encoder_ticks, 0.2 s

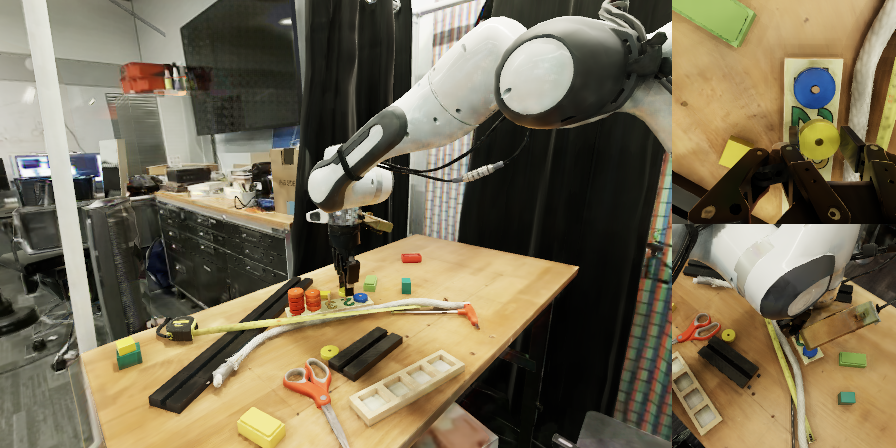R joints 1 33 -8 -91 6 123 -73, 687 -62 51, -2 0 -100, -90 43 1, 35. Camera 130 478 406, 71 -66 -24, -69 -73 -4
2065,2428,1955,1015,2118,3446,1214,35

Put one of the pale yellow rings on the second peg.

2064,2432,1955,1016,2119,3453,1213,16
